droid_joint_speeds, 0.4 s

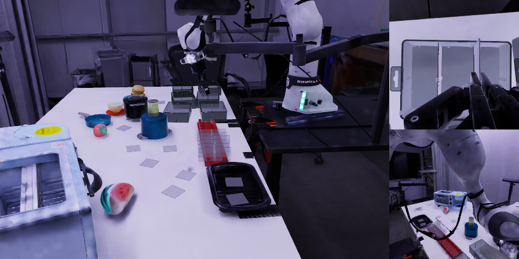R joints -23 28 -12 -126 -4 136 -27, 360 -299 74, -34 5 -94, 7 100 2, 7. Camera 500 1313 534, -4 -92 -38, -100 5 0

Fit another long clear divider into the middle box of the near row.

[0.01, -0.01, -0.01, -0.01, 0.00, 0.01, -0.01, 1.00]
